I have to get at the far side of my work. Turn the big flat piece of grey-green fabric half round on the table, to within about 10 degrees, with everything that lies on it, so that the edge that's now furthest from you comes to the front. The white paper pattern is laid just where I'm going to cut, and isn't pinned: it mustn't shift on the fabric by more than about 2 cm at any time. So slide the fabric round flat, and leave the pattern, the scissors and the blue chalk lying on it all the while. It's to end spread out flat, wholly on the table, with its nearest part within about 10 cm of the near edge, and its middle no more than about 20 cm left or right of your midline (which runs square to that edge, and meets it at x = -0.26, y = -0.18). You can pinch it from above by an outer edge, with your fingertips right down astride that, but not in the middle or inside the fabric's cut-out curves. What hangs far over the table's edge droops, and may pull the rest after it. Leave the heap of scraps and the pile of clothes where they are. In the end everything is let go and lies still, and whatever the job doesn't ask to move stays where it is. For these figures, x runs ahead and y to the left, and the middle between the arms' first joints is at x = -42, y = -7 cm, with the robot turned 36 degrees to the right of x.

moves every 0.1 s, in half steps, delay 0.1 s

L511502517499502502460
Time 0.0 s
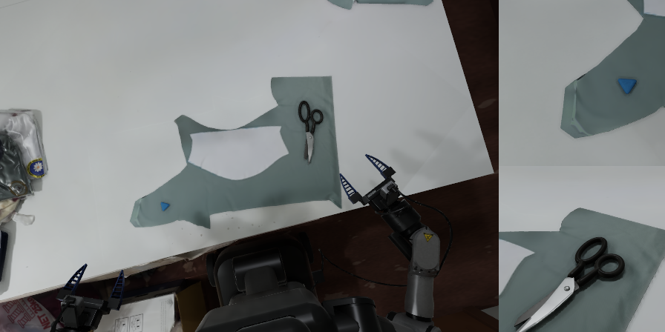C587 R584742264442525578581502559102e613712145 L395718188514559580599499484102e421710091

L524506534497502503460
L545512560496506507460e472464495
L559516575494508511471e456450500
L577528579487512513483
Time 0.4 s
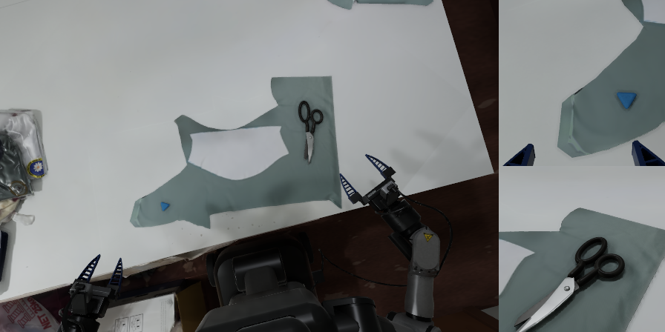C587 R584742264442525578581502559102e613712145 L402720199512562578598503482046e414706094

L584528588489514515494
L590530590487518519500
L596532585487520521500
L597534582487524521500
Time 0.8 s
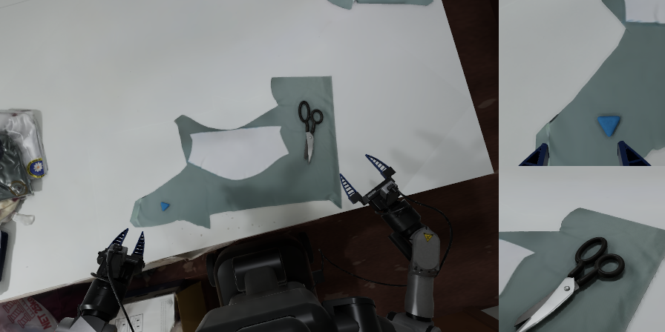C587 R584742264442525578581502559102e613712145 L416725215511569571596511474040e400696105

L599538576484524522500
L596542571482524523500
L596544571480528527500e495520714
L607552577477530530500e532574735
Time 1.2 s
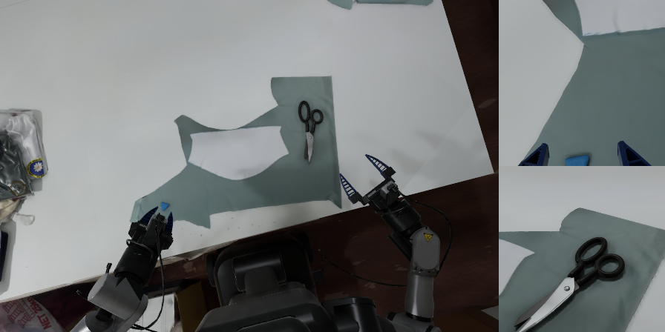C587 R584742264442525578581502559102e613712145 L434733229512577562590519460040e387682136

L634554586476538534500e567576751
L649558576473546535500e595550742
L647556565474548533500e609508706
L624552544476542526500
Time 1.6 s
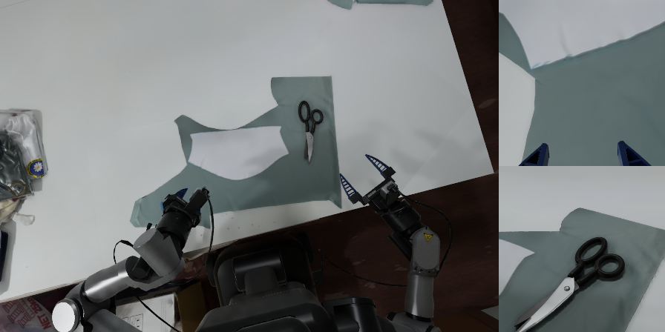C587 R584742264442525578581502559102e613712145 L456744242509589546573525437040e398694173

L604558529473538523500
L606562511472540520500
L602564499473540518500e611486576
L596566473471542516500e603492556
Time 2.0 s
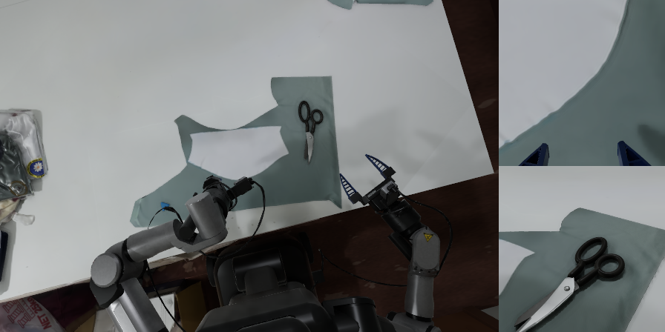C587 R584742264442525578581502559102e613712145 L480757247505597525547520414040e420693197

L588566458472542514500
L566558442476532509500
L547546436481524506500
L524534441486518504500e522490510
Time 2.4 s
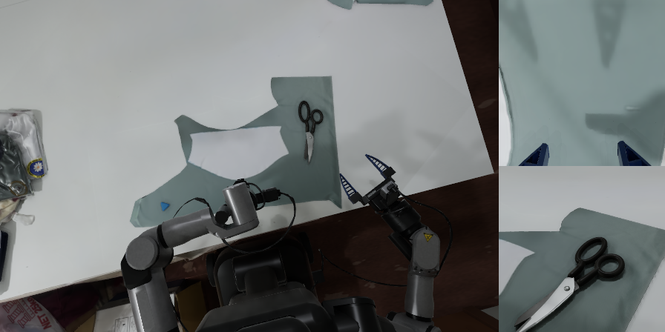C587 R584742264442525578581502559102e613712145 L496769237502600507520506402040e437693204

L514526446490512503500e510478508
L502512469496506505500
L503508478497504501500
L502504488
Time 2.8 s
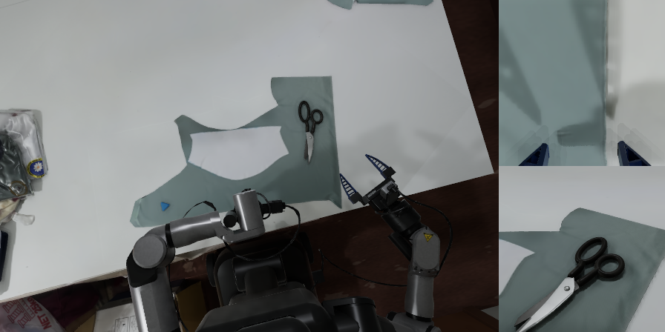C587 R584742264442525578581502559102e613712145 L499773228500600500512500401040e440692206

L499502496e501484504
Le501484504
L497498501
L498500499
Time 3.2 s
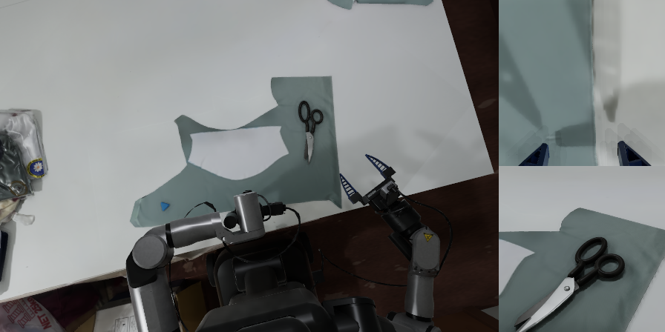C587 R584742264442525578581502559102e613712145 L499774227500600500512500401040e440690206

hold
L499502497
L499504496
L499506496
L499506496e506466508
L501506496e509458510
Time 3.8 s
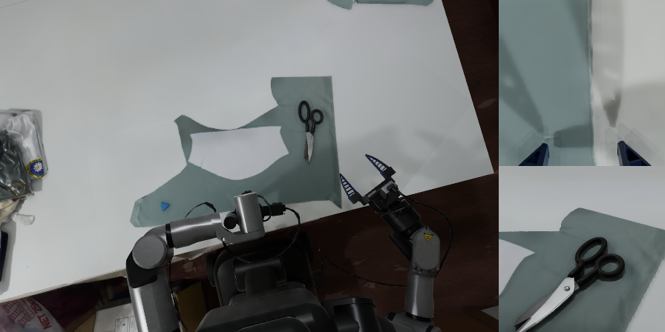C587 R584742264442525578581502559102e613712145 L500775226501600499513499401040e440689206

L495502502
L498504499
L501506498
L501506498e509476505
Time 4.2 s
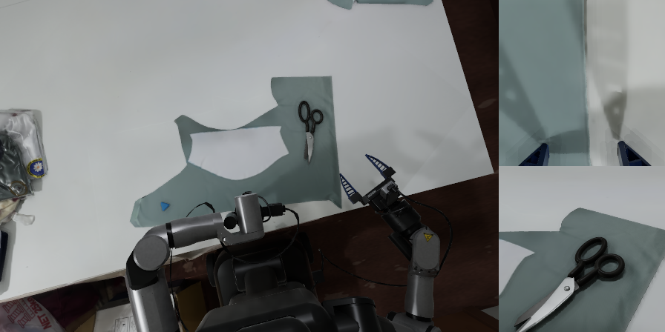C587 R584742264442525578581502559102e613712145 L499775226500600500512500401040e441685207

L501506498e511472506
L497504503
L499506502
L502506501
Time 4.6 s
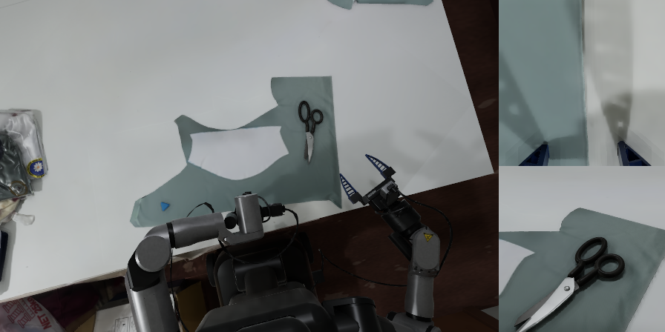C587 R584742264442525578581502559102e613712145 L499776226500600500512500401040e442682208

L500500500
hold
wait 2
L500502500500500500460
L500502500500500500460
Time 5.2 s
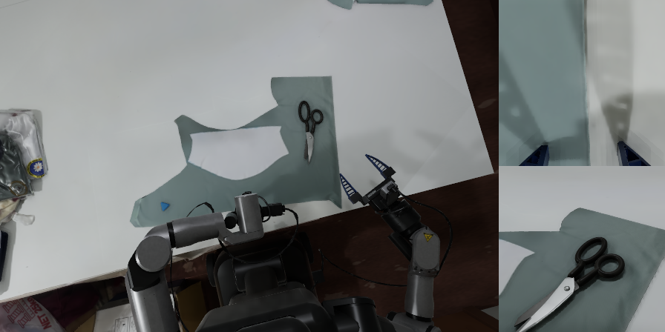C587 R584742264442525578581502559102e613712145 L499776226500600500512500401033e442682208

L500502500500500500475
L500502500500500500492
L500502500500500500492
L500502500500500500492
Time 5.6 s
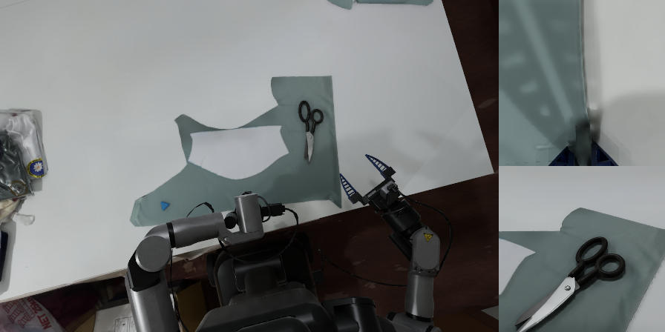C587 R584742264442525578581502559102e613712145 L499776226500600500512500401009e442682208

R498504506501498492460 L494494511500504500492
R497508509499496483460 L486488523500508500492
R491510514501492473460 L472488545500514500492
R490512518499490466471 L464492562500518500492
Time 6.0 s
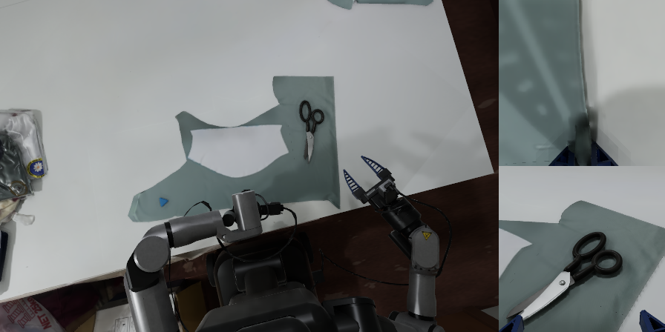C587 R584744266443530577579495561062e615710147 L497776229500600499507499400009e441682208

R488516517499486460484 L449494576502522501492
R488518517498482455495 L439496581501528498492
R489518515498480455500 L432496576501530498492
R489518515498478455500 L431498567501528498492
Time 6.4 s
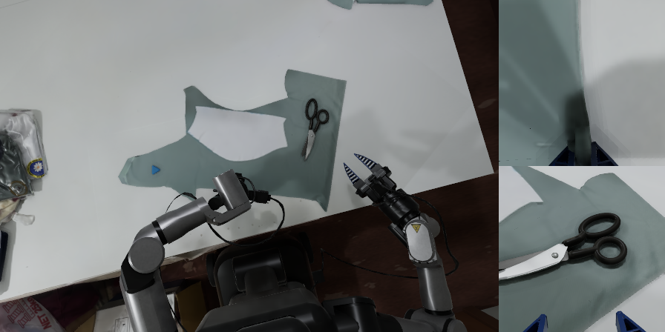C587 R583748270448549570566470569040e623699155 L483775246499600500482500402009e437682207

R489520513496476456500 L426498557500530500492
R489518515496474456500 L422498549500530500492
R489516515495474458500 L418496537501530498492
R489518513495472460500 L414496530501530498492
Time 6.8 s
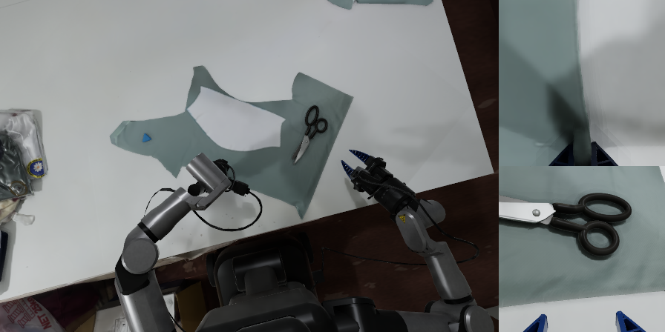C587 R582752273456567560541455580040e628687168 L467775256499600500458500409009e433683205

R489518513495470460500 L421498520500526500492
R493518514492470461500 L433498511500522500492
R493518514491468463500 L454498503499516497492
R496518518493466464500 L468498502499510497492
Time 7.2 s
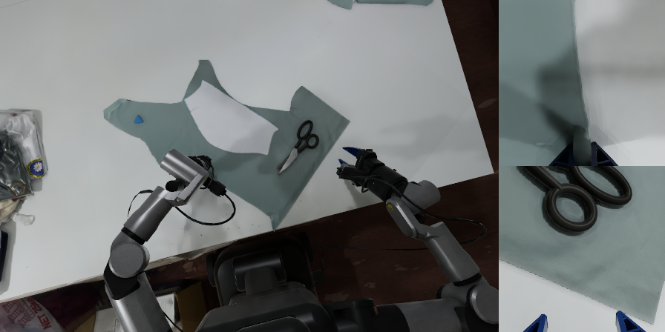C587 R580756275465581547508453588040e628679183 L453775259499600500443500418009e427683203

R496518518491466465500 L485496501500504500532
R494516517490466467500 L496494501500500500532
R492514518489464469500 L499478497500498500524
R490516518488464473500 L495464496501494498506
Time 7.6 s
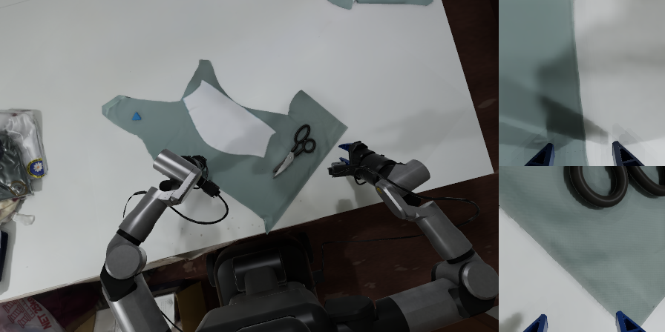C587 R580761277477592532474463589040e623680196 L450774258499600499442499419039e424681202

R488520517488464475500 L472444482501488498500
R488522517485464476500 L451432464500484500500
R489524515484462478500 L435438455502482501500
R491524514484462480500 L432450451503482499500
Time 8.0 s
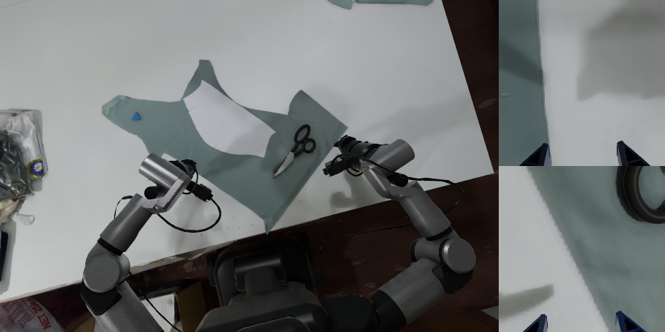C587 R580766279487598518447478582040e616686207 L443765253499600499450499414039e416676197

R492524510483468482500 L428462446501482498500e435456442
R493524508486472485500e453496550 L426466445500482500500e443460438
R494522506489478490500e464488536 L435476455500484500500
R502518505491484490500 L450482462500486500500
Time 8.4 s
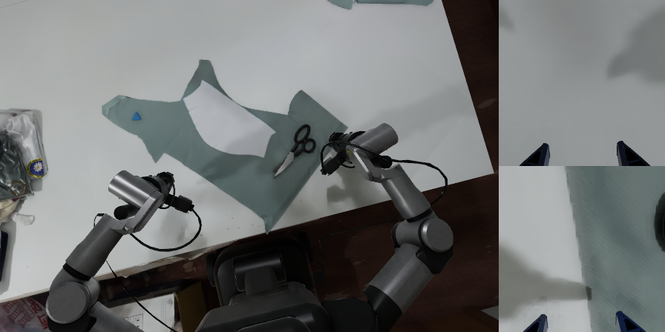C587 R578771280496600505427494569040e606689217 L428757242499600500461500408039e403668186

R499512502493490496500 L469490473500488500500
R499508502495494496500 L479494482500490500500
R500504500e493488508 L491498490
Re498486506
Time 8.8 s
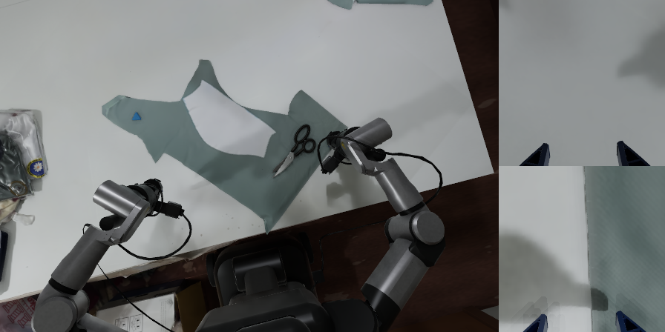C587 R578774281500600499423500563040e602688220 L421755237499600500469500405039e398666180

R506498502
hold
hold
hold
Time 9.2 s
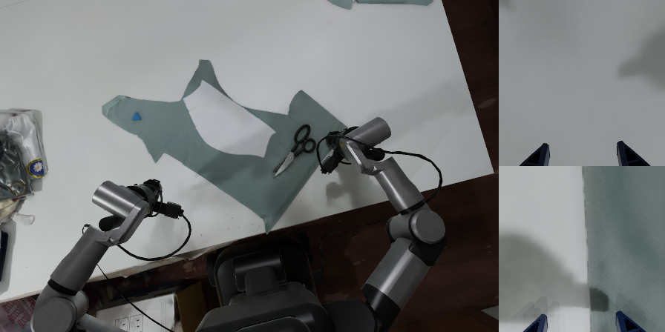C587 R579773281500600500423500563040e602687221 L421755237499600500469499405039e398666179

hold
R497502501
R494504504
R492506506
R492506506
R492504506e495484509
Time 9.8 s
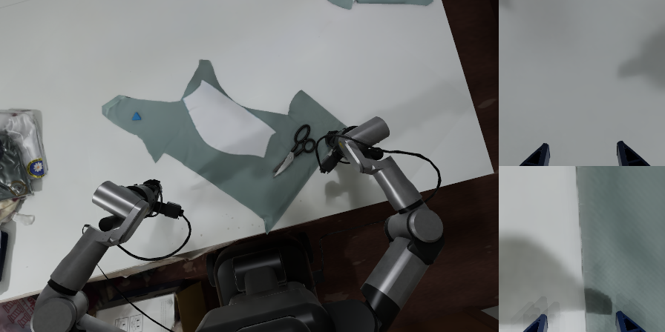C587 R578774282500600500423501564040e601687222 L421755237499600500469499405039e398666179

R492504506e495482509
R502504505
R501508503
R500510500
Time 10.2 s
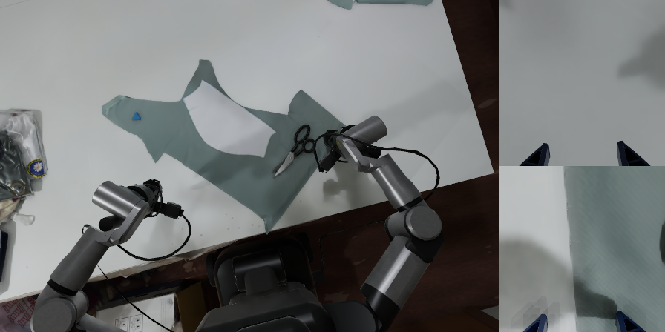C587 R577775282500600500423500564040e599686223 L421755237499600500469500405039e398666179

R498510499
R501512498
R501512498e499490504
R501512498e499488504
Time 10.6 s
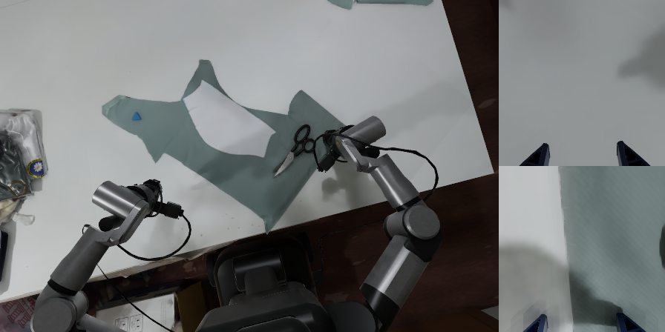C587 R576776283500600500423500563040e599686223 L421755237499600500469500405039e398666179

R500500500
R500500500
hold
hold
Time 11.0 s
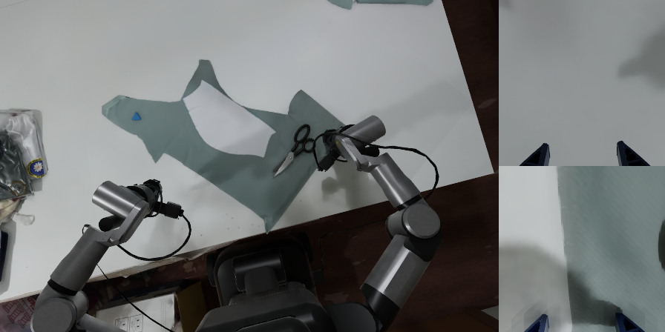C587 R576776283500600500423500563039e599684224 L421755237499600500469500405039e398666179

R501504498500500500460
R501504498500500500460
R501504496500500500475
R499500497499500502491
